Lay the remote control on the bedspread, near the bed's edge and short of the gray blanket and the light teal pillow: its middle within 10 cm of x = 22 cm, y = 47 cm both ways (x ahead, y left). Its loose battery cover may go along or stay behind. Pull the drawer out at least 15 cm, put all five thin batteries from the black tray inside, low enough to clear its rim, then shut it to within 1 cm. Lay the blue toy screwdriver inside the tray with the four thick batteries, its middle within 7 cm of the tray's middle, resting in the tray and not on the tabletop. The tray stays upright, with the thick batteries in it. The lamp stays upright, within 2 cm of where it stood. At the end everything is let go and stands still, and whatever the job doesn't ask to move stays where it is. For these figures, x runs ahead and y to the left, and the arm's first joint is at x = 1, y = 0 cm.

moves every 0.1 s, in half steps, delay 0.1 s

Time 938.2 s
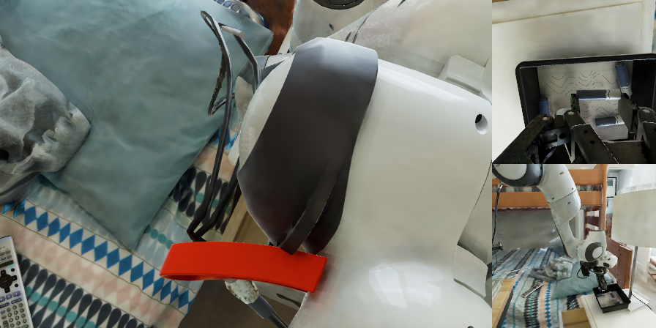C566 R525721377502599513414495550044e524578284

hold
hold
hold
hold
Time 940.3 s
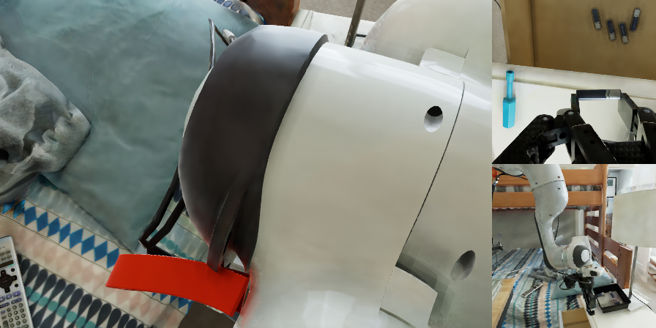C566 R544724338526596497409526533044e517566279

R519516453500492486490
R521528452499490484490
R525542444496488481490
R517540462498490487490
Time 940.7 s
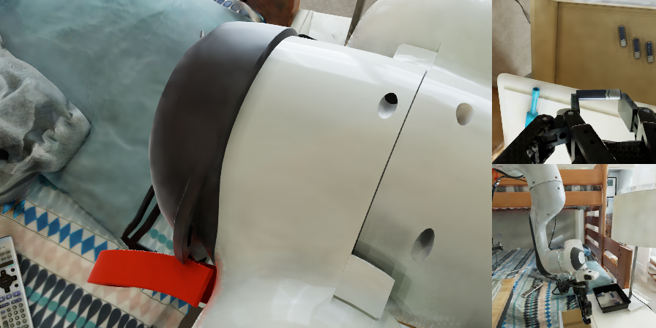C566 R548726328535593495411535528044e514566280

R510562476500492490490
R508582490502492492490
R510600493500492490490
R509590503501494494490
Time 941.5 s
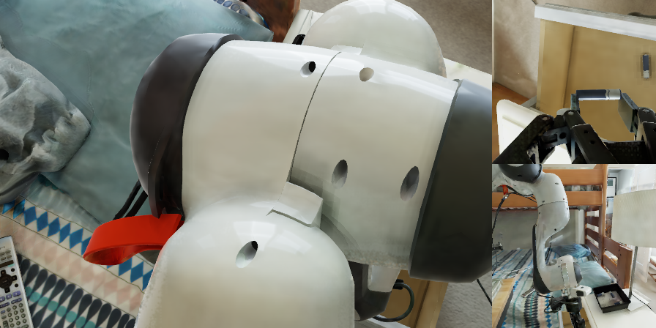C566 R552743318545589491413545521044e509579291

R505604521502494496490
R505608521503494498490
R505616521503494498490
R504600519504494499490
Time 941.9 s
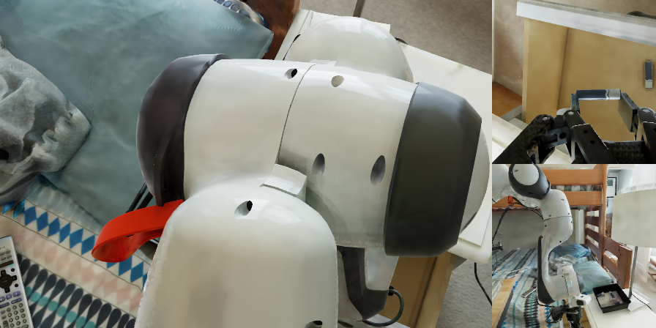C566 R552754318547588491414548519044e508591296

R499602520504494499490
R496600519506494501490
R494596519506496501490
R492590517507496503490
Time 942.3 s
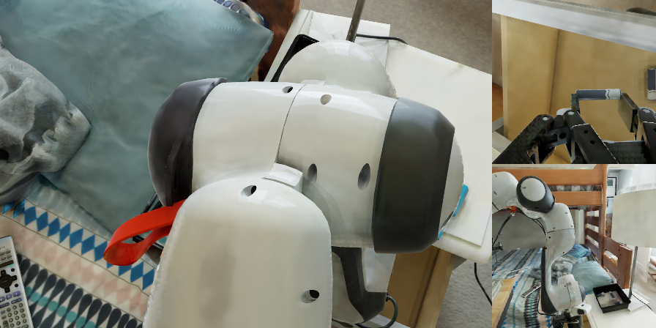C566 R553765318549587491415549519044e508601298

R492572517505496504490
R494564516505496504490
R493556514505496504490
R492554513505496504490
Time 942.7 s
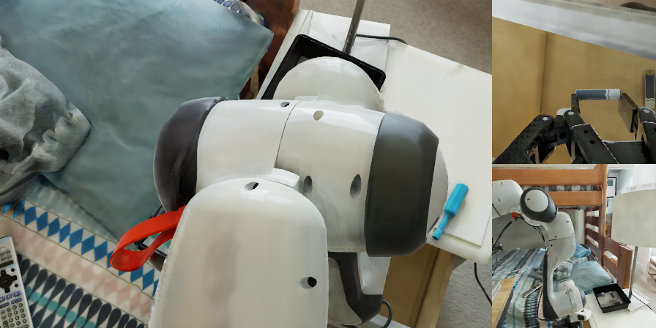C566 R553772319549587491415550518044e508609299

R491552511505498504490
R491550511505498504490
R492548510505498504490
R491548508505498504490
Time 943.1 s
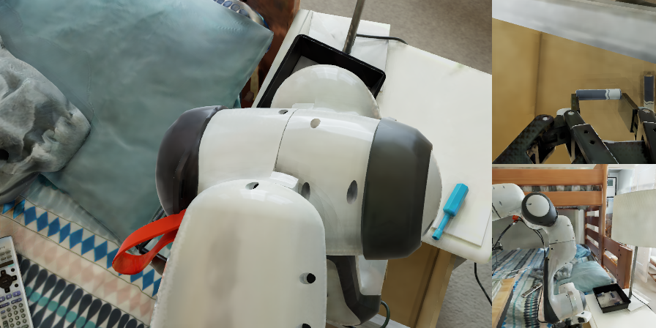C566 R553776320549587492415550518044e508612300

R493546507503498505490
R493540507503498505490
R493536507503498505490
R492530506503498505514
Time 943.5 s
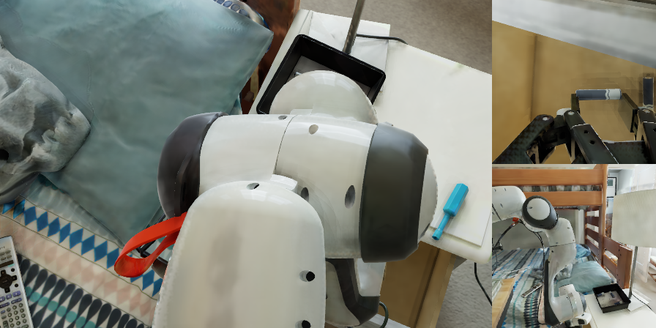C566 R553778320549587492415550518044e508615300

R492528506503498505512
R492528506503498505512
R492528506503498505506
R491526504503498505500
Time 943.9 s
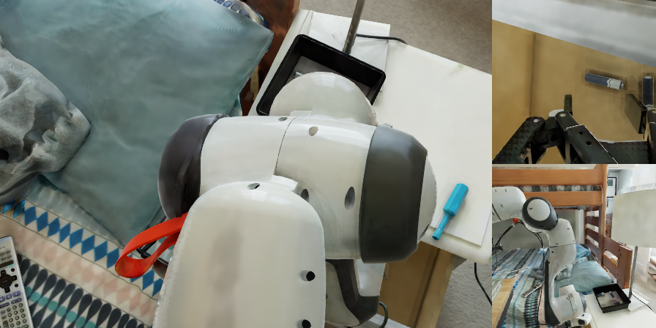C566 R553779320549587492415550518056e508616300

R494520502
R497510502
R499502503
hold
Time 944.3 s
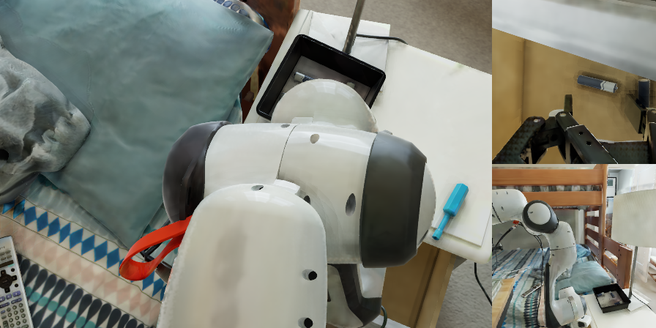C566 R553782320548588494414548518056e509618299

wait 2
R500496500
R500496500
R500496500
R500496500
R500496500
R500496500
R500456500
R500418500
R497372492502504499460
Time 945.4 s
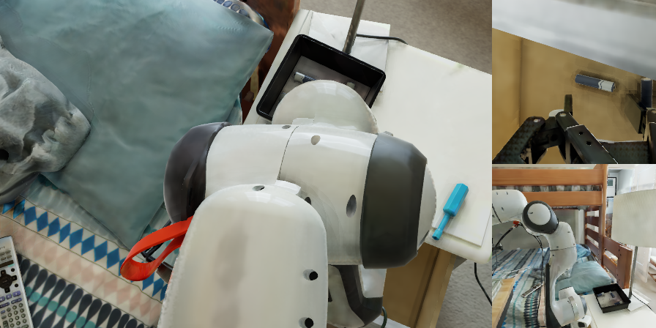C566 R552782321547588494414548518056e509619299

R495338482503506498460
R479324459505510497460
R477364455502510496460
R464368440502512496467
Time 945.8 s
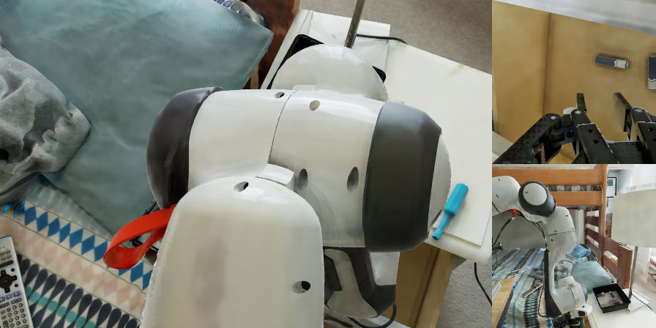C566 R553767322548588496414547521033e507604299

R449404428502512496477
R439428418502512496487
R431446414503512493500
R452460433502508492500
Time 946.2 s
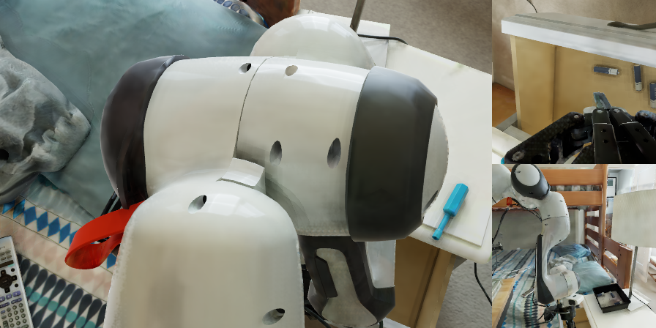C566 R545753314547588495416546527000e502589296

R453468438502508492500e471458486
R451474439503508491500e477462487
R442478433504508492500
R456478446504506492500
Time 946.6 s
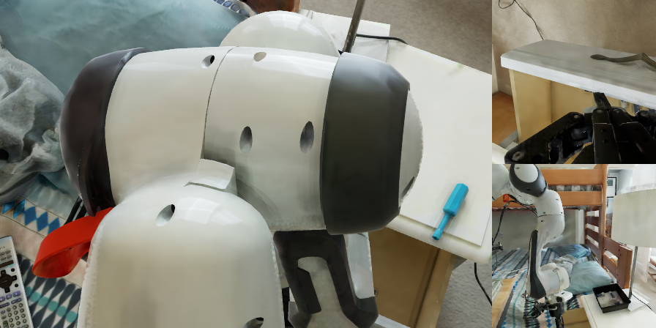C566 R537751306548588494417547530000e497586296

R456494450504506492500
R456508450506508491500
R451524446506508491500
R466550458505508489500
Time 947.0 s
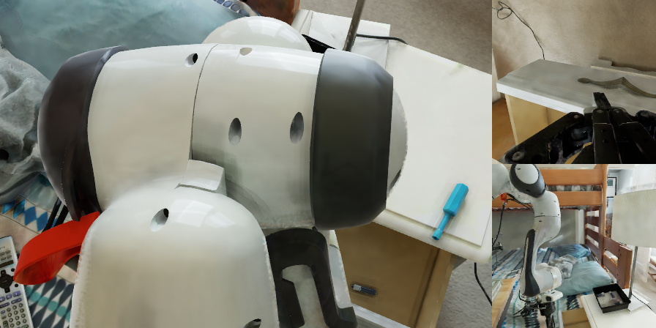C566 R529752298548588494419547534000e495584295

R484574472503506491500
R498592487503504491500
R507582495503502493500
R510588500503504493500e512590521
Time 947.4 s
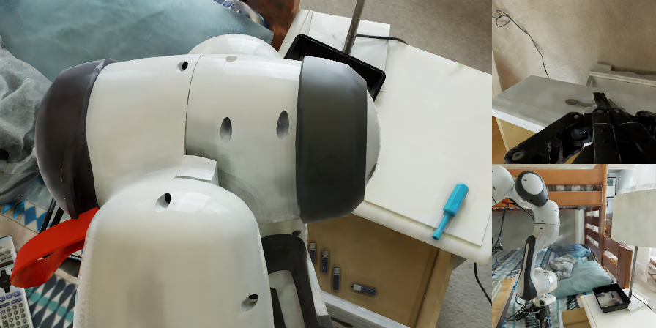C566 R523759293550587494421548538000e492591298

R511594502504504495500
R511604505504506495500
R511588502502504496500
R524562527507504495500
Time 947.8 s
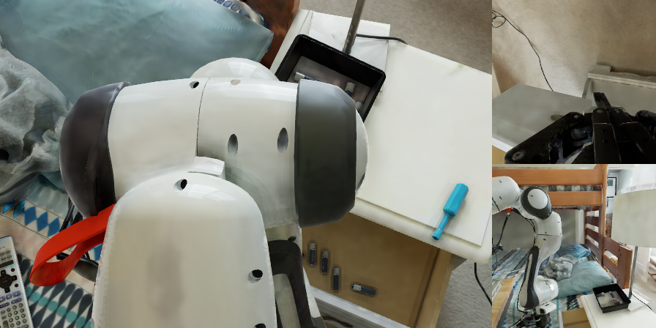C566 R523772293551586495423549541000e493603301

R533536555512502492500
R533518555512502492500
R537508565513500491500
R542506568515500490500
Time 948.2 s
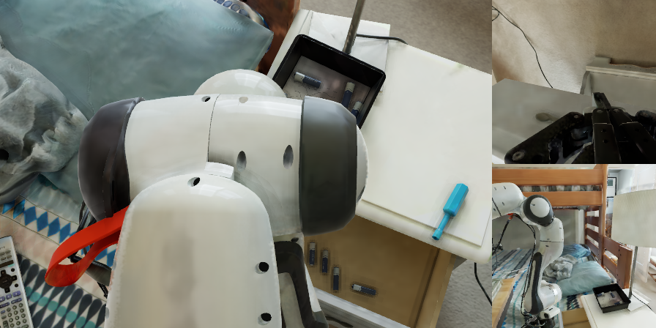C566 R526778300552585498424548544000e494610301

R546504575517500489500
R556502590520500486500e523514499
R564500597520500486500e526516499
R563500593520500486500
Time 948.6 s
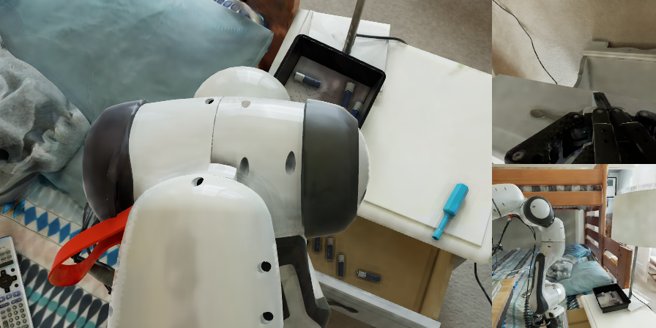C566 R528778309554584504425546548000e495611301

R565500596520500486500
R564500594520500484500
R564498590519500485500
R552498566514500485500
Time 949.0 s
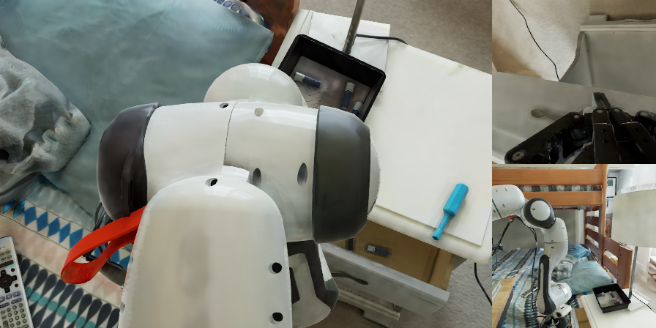C566 R534778322557581511427544552000e497613301

R548498557511500488500
R547498551509500489500
R545498549508500490500
R545498544508500490500
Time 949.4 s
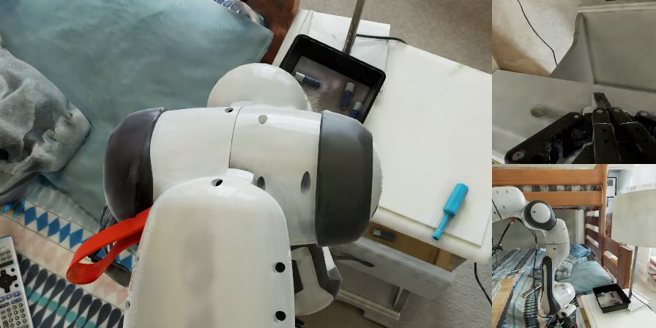C566 R537778329559579516428543554000e498614301

R543498534506500491500
R539498529503500491500
R537498526502498492500
R539498525502498492500
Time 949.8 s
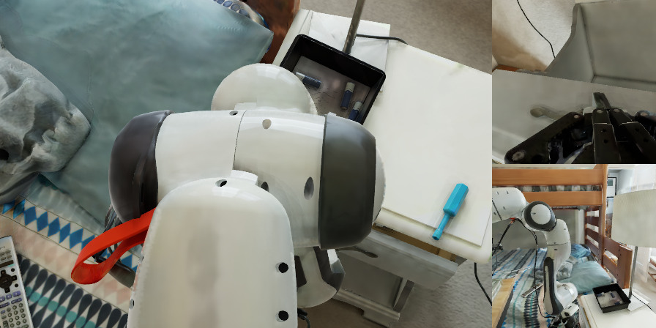C566 R538778334559579517428542556000e499616301

R539496525499498491500
R539496525499498491500
R539496525497498492500
R535496520497500492500
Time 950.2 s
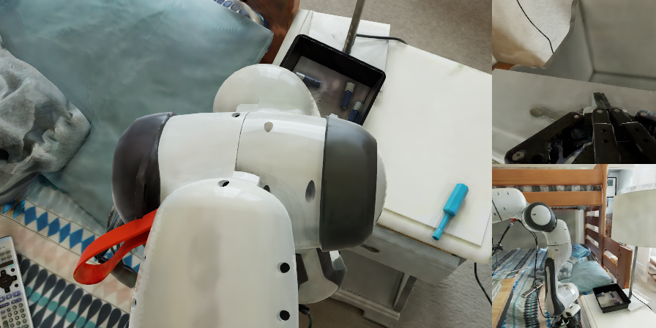C566 R539779336560578519428541556000e499616301

R533496514497500492500
R532496507497500492500
R531496506495500493500
R529496504495500493500
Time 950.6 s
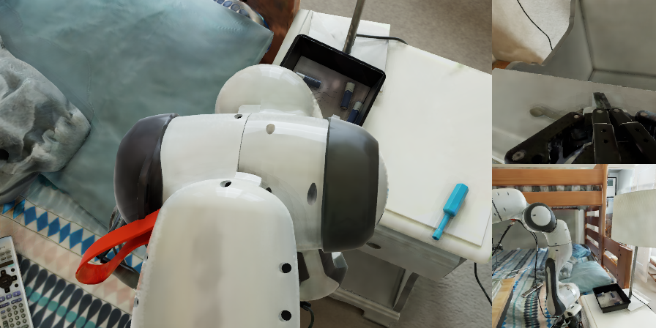C566 R540779338560578519428541556000e499617301

R529496504495500493500
R528496502498500494500
R527496501498500494500
R524496496
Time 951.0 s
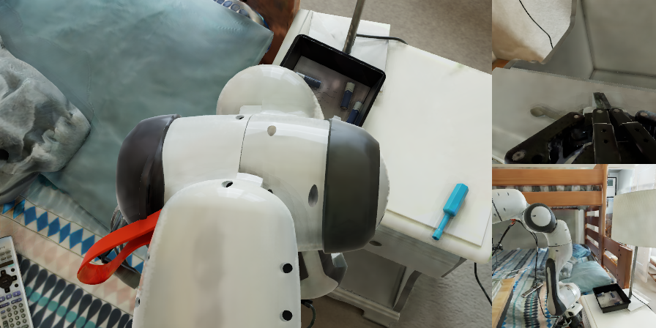C566 R541779339560578519428542555000e500617301

R519496496
R515494497
R513494498e509496499
R511494498e509496499
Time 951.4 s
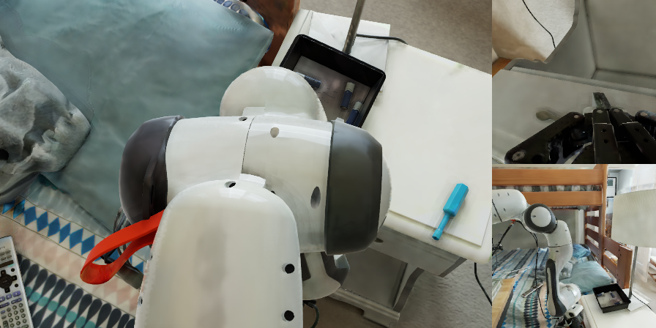C566 R542779339561577518429543555000e500618301

R511494498
R511494498
R511494498
R509494496
R509494496
R509494496
R509494496
R509494496
R500482471487500502500
R489470445475496505500
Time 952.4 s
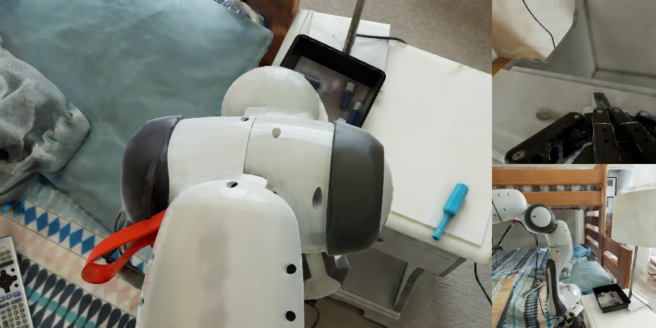C566 R543779339561577518428544554000e501617301

R483468444473496506500
R471442433470496513500
R459422426466496518500
R474388430469498521540
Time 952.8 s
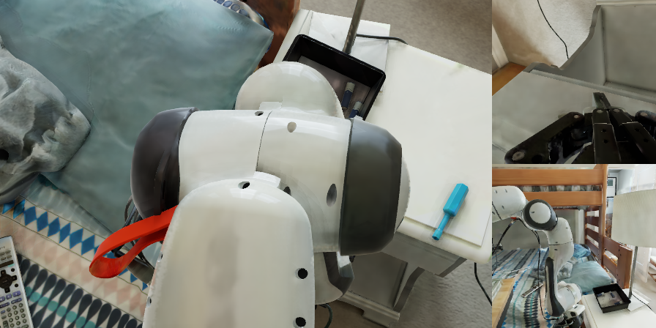C566 R547776333562578510429551549000e503615301

R492360438474500522540
R506340445479504522540
R512334446481504522534
R513334452481506522525
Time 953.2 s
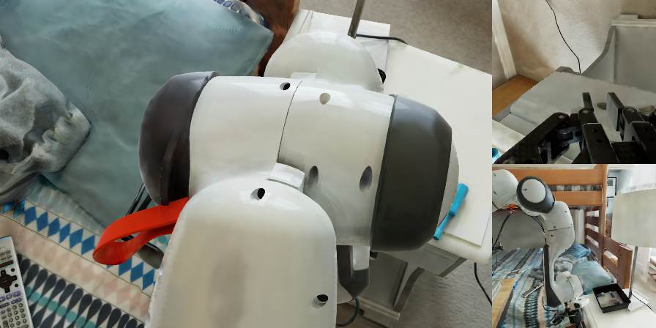C566 R553758327558582498426554541026e508597297

R513340459481504522515
R518362483490504531506
R521386505500506539500
R521418527509506545500
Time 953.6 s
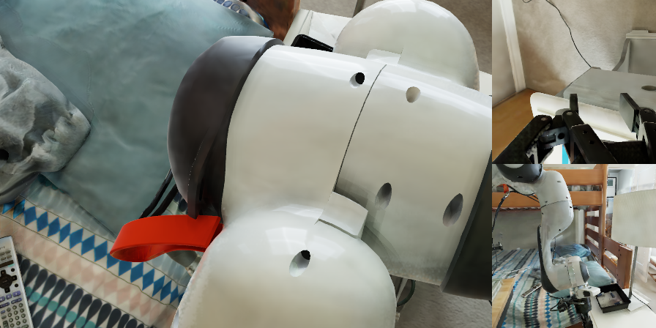C566 R563739323552584488425553540046e514579289

R521444541514506549500
R512464545515504543500
R513474561518502541500
R514480573519502538500
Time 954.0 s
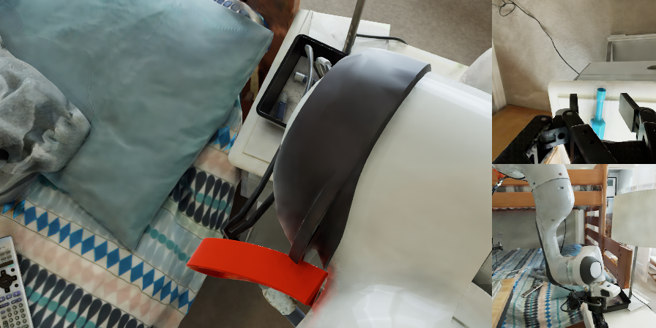C566 R574727326531594488418533547046e530571275

R511482577518502536500
R501492565512502525500
R496500558510502522500
R488504557507500522500
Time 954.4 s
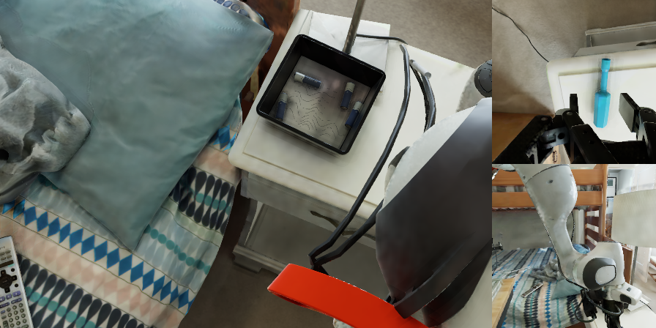C566 R582723333516598494416517551046e540572267

R486504558506500520500
R488502554507500517500
R488502550506500515500
R484504545506500513500
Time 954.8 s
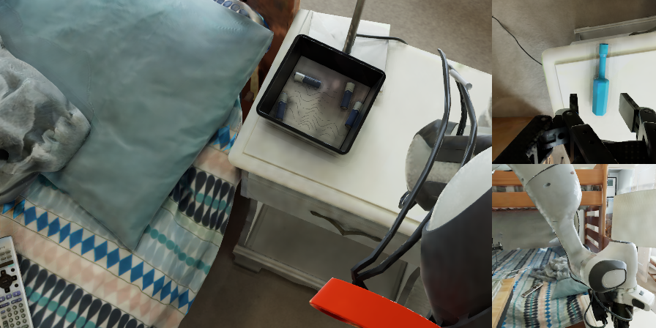C566 R585722336509600497415510552046e545575264

R480504542505500511500
R479504541505500511500
R479502541503500512500
R478502539502500511500
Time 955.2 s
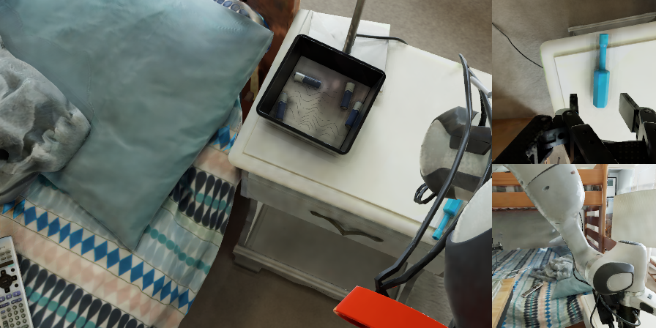C566 R587722339504600499416504554046e548577263

R476502536503498508500
R469504533503498505500
R465504531503498505500
R464504529
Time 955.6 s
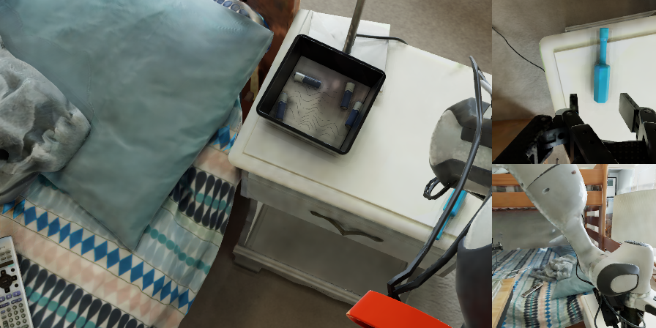C566 R589722340502600499416502554046e549579262

R466502528
R473502524
R483502514
R493500505
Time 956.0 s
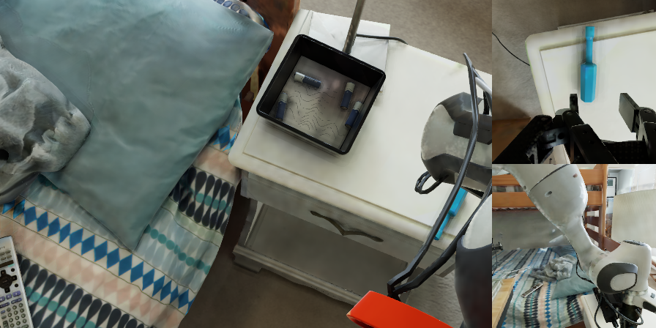C566 R585722343500600501415500553046e549579263

R498500501
hold
hold
R502530499
R503558498
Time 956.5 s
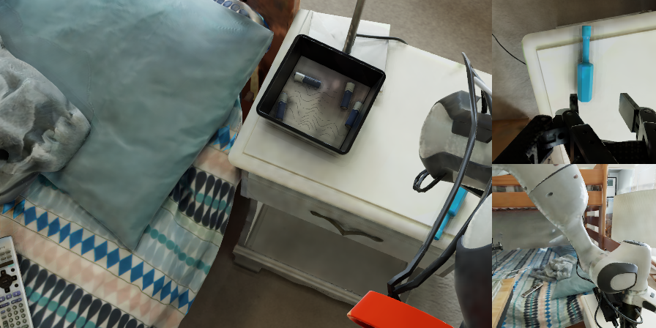C566 R585722343500600501415499553046e550580263

R506578498
R510574500
R512568507
R514556510503500493500
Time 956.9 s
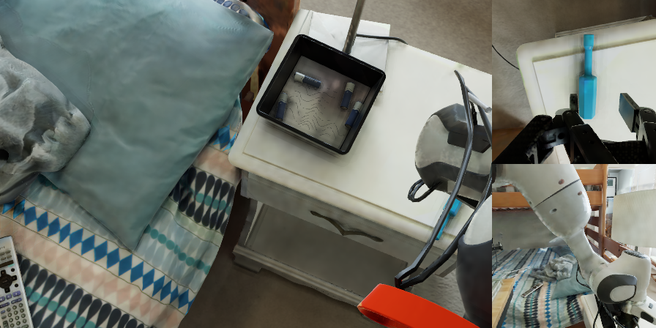C566 R584730342497600499416498554046e551585264

R515546511503500493500
R513538513503500493500
R512528511504500492500
R511524509504500492500
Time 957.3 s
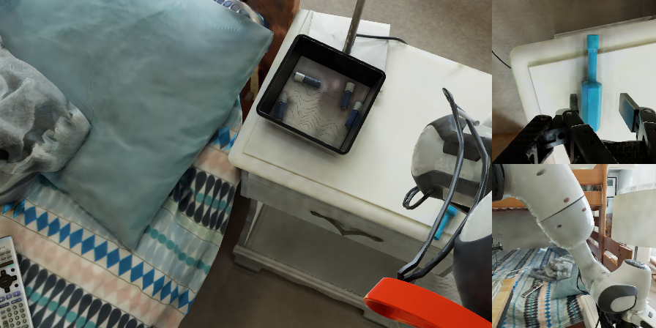C566 R584738342497600498416498554046e553591266

R512522507504498492500
R512522507504498492500
R512520507504498492500
R510520508503498493500
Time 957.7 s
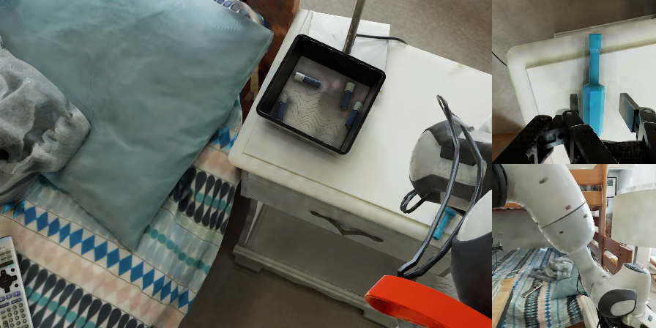C566 R584741342497600499416498554046e553593267

R510520508503500493500
R510514508503498493500
R510510508503498493500
R511506505503498493500
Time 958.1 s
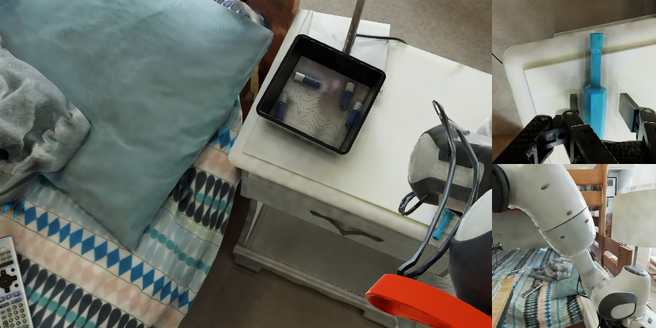C566 R584743342497600499416498554046e553595267

R511504505503498493500
R509504503503498493500
R509504503503498493500
R508504504503500493500
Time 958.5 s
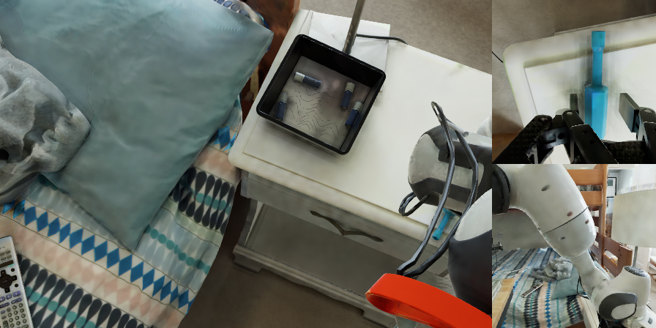C566 R585743343498600499416499554046e553596268

R502502503
hold
hold
hold
